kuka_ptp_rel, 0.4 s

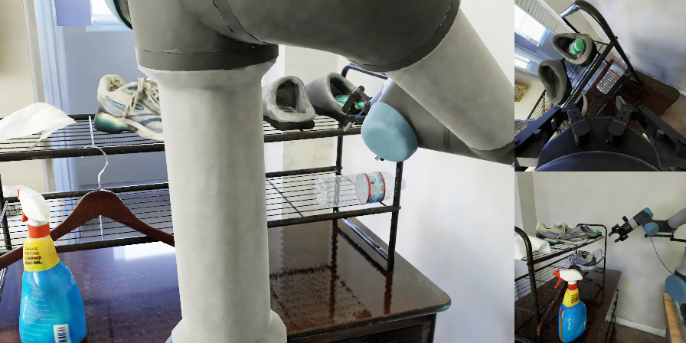R joints -234 -93 121 -151 -50 8, 537 -240 320, 77 4 -64, -47 -63 -61, 67. Camera -365 162 588, 92 -21 -32, -22 -98 0

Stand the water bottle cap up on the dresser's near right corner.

PTP_REL {A1 1.56, A2 7.01, A3 -1.21, A4 -4.80, A5 -1.71, A6 14.05}
GRIP(67.3)
